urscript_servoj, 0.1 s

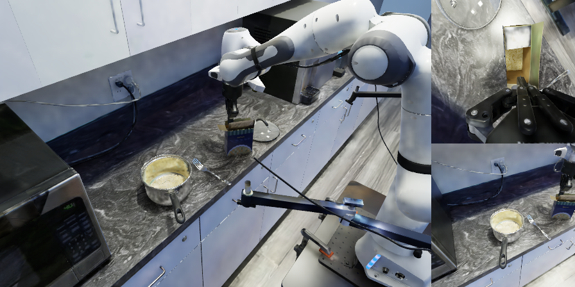R joints 6 17 -12 -105 4 124 -59, 632 -53 161, 1 -1 -100, -77 64 -1, 0. Camera 57 716 798, 51 -60 -62, -76 -65 0
servoj([0.1056, 0.3046, -0.2071, -1.8392, 0.0756, 2.1683, -1.0279])
rq_move(255)

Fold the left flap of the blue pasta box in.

servoj([0.1525, 0.4701, -0.1696, -1.5955, 0.0990, 2.0706, -0.9363])
rq_move(254)
